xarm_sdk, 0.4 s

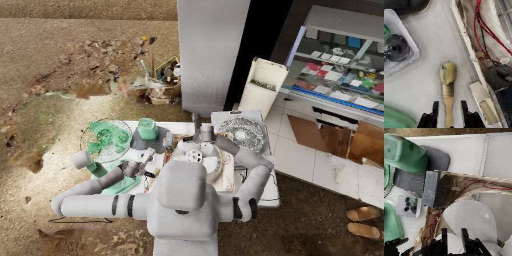R 430 9 209, 27 45 -85, 16 -89 -42, 22. L 264 226 62, 18 -25 -95, -43 -89 15, 36. Camera -157 -31 1347, 51 0 -86, 2 -100 1
right.set_servo_cartesian([429.9, 8.7, 208.5, -153.5, -18.2, 1.4])
right.set_gripper_position(272)
left.set_servo_cartesian([263.6, 225.8, 61.8, 171.2, -15.6, -23.4])
left.set_gripper_position(430)

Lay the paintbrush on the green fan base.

right.set_servo_cartesian([430.2, 8.5, 208.8, -153.5, -18.3, 1.5])
right.set_gripper_position(268)
left.set_servo_cartesian([268.7, 221.0, 45.9, 171.2, -15.7, -23.5])
left.set_gripper_position(423)
